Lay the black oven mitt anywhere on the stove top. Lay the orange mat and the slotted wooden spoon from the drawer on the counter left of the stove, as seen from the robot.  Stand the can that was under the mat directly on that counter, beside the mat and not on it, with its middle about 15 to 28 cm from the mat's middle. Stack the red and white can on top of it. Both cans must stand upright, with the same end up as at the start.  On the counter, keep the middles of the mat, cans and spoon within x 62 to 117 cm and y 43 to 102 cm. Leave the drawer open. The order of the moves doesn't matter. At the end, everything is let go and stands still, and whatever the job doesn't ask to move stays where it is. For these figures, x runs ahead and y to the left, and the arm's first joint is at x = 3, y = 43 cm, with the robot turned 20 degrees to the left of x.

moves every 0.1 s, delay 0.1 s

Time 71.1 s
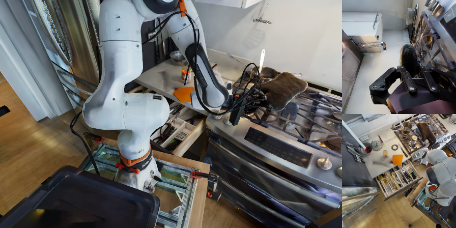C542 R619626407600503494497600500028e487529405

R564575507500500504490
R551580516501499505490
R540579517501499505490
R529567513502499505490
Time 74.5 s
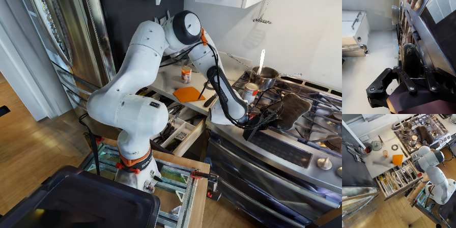C542 R638657411599511494489599500044e504555420

R499500498
R499500498
R490500491500501505500
R481500485501501510500
R468496478503503518540
R458491474505505524540
R457473491514512525540
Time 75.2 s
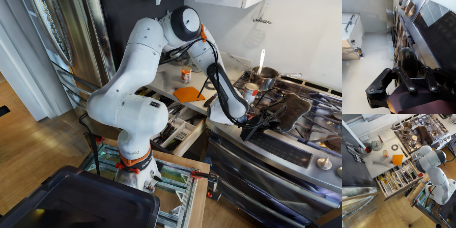C542 R633659406597522491478598502051e503550417

R460458509521518524532
R466450529526521522523
R476461529520515515515
R480467528518514513506
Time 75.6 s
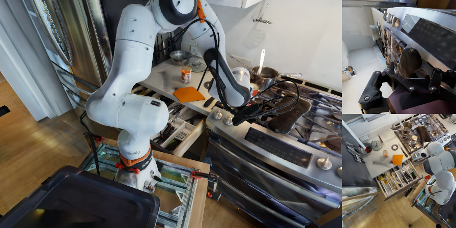C542 R622646411584550481456585530088e497532405

R486479516513512510500
R487481521514513512500
R490483520512510511500
R489480527515511513500
